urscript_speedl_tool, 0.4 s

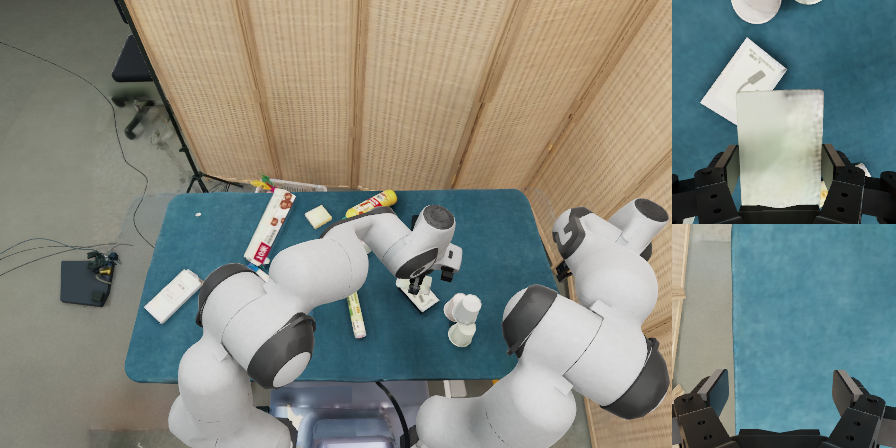R 659 1019 488, 0 100 0, -100 0 -3, 70. L 214 1033 489, 0 100 2, -30 2 -95, 54. Camera 1249, -1 83 55, 100 1 0

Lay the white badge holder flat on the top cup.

speedl(in_tool([0.002, 0.000, 0.000, 0.00, 0.00, -0.01]), a=5) # right
rq_move(44) # right
speedl(in_tool([0.139, 0.006, 0.002, 0.00, 0.00, 0.00]), a=5) # left
rq_move(212) # left
